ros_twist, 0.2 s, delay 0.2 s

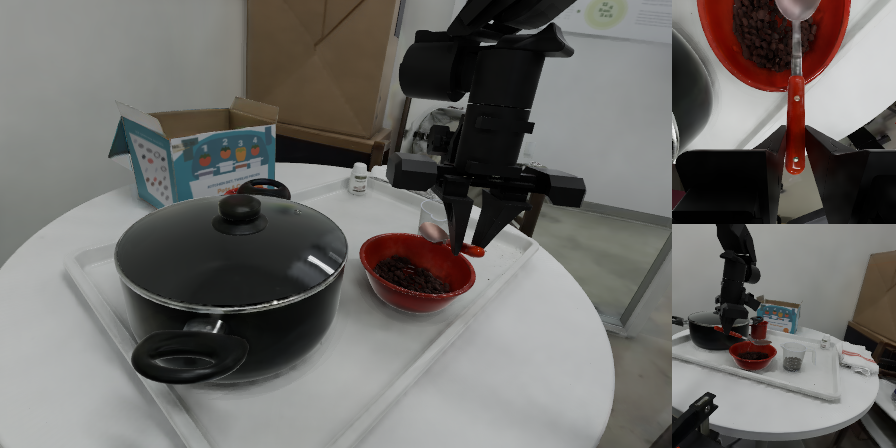R 344 13 137, -9 9 -99, -72 -69 0, 13. Camera 217 367 318, 60 -67 -45, -70 -70 11

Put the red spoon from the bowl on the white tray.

twist: {linear: {x: 0.002, y: 0.011, z: 0.000}, angular: {x: 0.03, y: 0.01, z: -0.01}}
gripper: {position: 0.000}
